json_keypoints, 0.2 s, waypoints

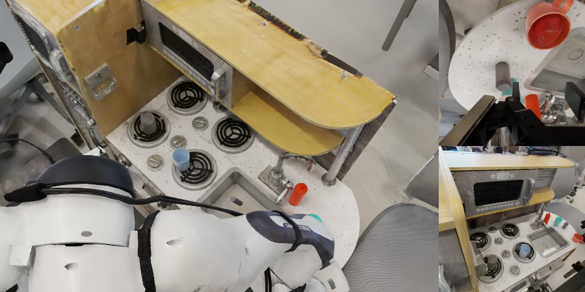R 527 -347 118, 38 31 -87, -48 87 11, 54. Camera 236 -397 1149, 33 35 -88, 72 -69 0
{"arm": {"points": [481.6, -384.5, 222.5, 544.9, -379.2, 114.1, 509.3, -314.2, 122.1]}}

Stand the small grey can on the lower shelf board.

{"arm": {"points": [526.1, -414.8, 184.8, 609.6, -394.3, 93.3, 564.3, -335.9, 94.9]}}
